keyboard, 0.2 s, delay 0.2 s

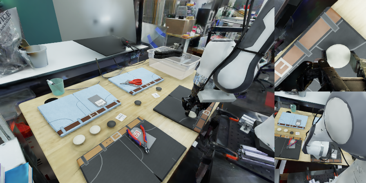R 297 431 474, 1 100 -1, -100 1 -9, 43. Camera 481, 4 56 83, 100 -7 0

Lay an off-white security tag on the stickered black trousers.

> f5 s1 x41
